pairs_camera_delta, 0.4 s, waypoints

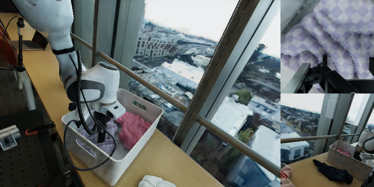R -184 198 633, -22 85 48, -24 -52 82, 67. Camera 552, 22 -85 -49

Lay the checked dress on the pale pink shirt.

position x=+4 y=+4 z=+8 rotation rx=+0.3 ry=+0.9 rz=+0.5 grip=-44
